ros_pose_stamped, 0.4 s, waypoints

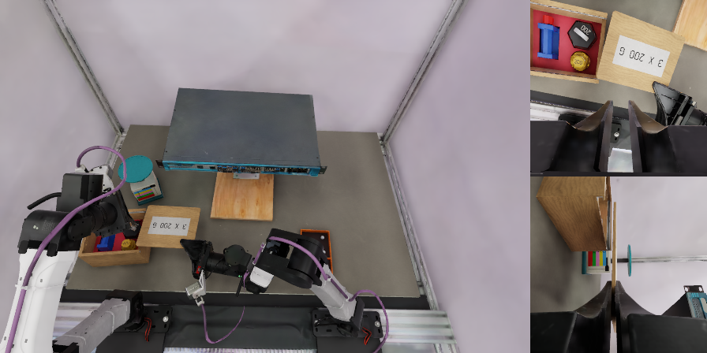R 191 182 112, 16 99 1, 2 -1 100, 4. L 185 295 271, 58 2 -81, 27 -95 17, 19. Camera -140 -46 964, 57 -1 -82, 2 -100 3
right_pose: {position: {x: 0.1914, y: 0.1817, z: 0.1119}, orientation: {x: 0.065, y: 0.702, z: 0.708, w: 0.048}}
right_gripper: {position: 0.0039}
left_pose: {position: {x: 0.1849, y: 0.2945, z: 0.2712}, orientation: {x: 0.938, y: 0.158, z: 0.305, w: 0.038}}
left_gripper: {position: 0.0188}

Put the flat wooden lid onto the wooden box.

right_pose: {position: {x: 0.1914, y: 0.1818, z: 0.0994}, orientation: {x: 0.066, y: 0.704, z: 0.705, w: 0.047}}
right_gripper: {position: 0.0000}
left_pose: {position: {x: 0.1849, y: 0.2945, z: 0.2713}, orientation: {x: 0.939, y: 0.157, z: 0.304, w: 0.039}}
left_gripper: {position: 0.0181}
